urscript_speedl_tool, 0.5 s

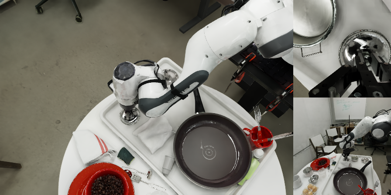R -75 994 428, 0 100 0, -4 0 -100, 18. Camera 1025, 0 89 45, 100 0 0

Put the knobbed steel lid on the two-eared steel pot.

speedl(in_tool([0.014, -0.018, -0.114, -0.01, 0.00, 0.01]), a=5)
rq_move(254)
